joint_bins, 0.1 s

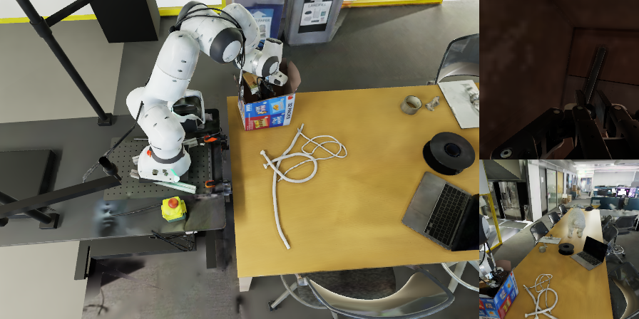R joints 36 35 4 -118 -18 134 40, 398 295 94, -13 -33 -94, -26 92 -29, 17. Camera 259 -599 1319, 2 45 -89, 100 -4 -1

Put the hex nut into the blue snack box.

127 129 128 129 129 128 127 0
